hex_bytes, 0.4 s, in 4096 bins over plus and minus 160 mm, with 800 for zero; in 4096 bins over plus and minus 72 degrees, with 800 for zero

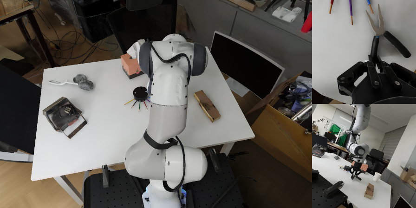R 103 1117 834, 1 100 1, 73 -1 69, 19. Camera 1146, 0 79 61, 100 0 0

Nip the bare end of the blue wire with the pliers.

800800800800800800FEF
